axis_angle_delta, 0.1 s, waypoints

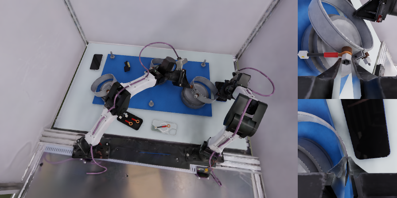R 362 -429 57, 59 4 -81, -36 -88 -30, 5. L 378 -228 121, 8 -91 -40, -59 -37 72, 16. Camera -149 -25 937, 47 3 -88, 3 -100 -1

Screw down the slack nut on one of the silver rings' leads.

right position: 0.0 0.0 0.0; rotation: -0.18 0.98 0.09 0.6; gripper: 0.0
left position: 0.1 0.0 0.1; rotation: 0.09 -0.92 -0.39 32.8; gripper: 0.0
